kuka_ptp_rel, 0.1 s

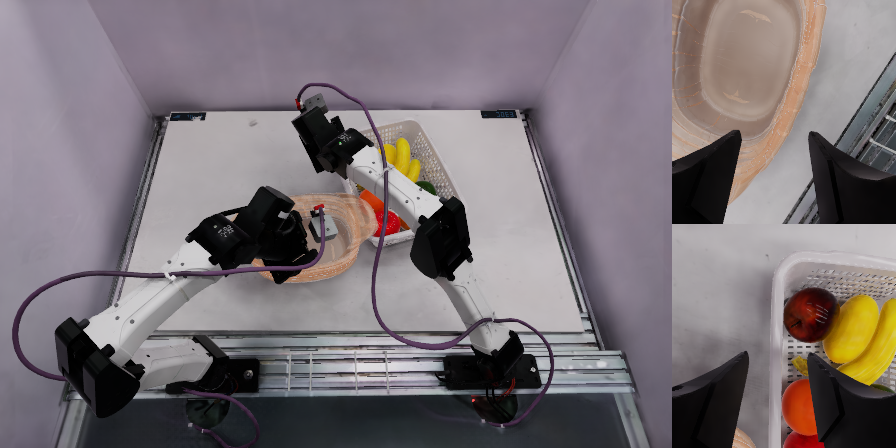R joints 42 138 138 -47 30 7, 489 33 165, 77 3 -64, 27 -92 28, 48. L joints -41 67 63 -53 8 25, 203 122 176, 32 -45 -84, -91 -40 -13, 57. Camera -172 19 959, 50 1 -86, -1 -100 -2

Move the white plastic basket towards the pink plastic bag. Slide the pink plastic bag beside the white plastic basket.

R: GRIP(47.7)
L: PTP_REL {A1 -0.60, A2 0.88, A3 0.59, A4 -0.51, A5 0.42, A6 1.21}
L: GRIP(56.1)
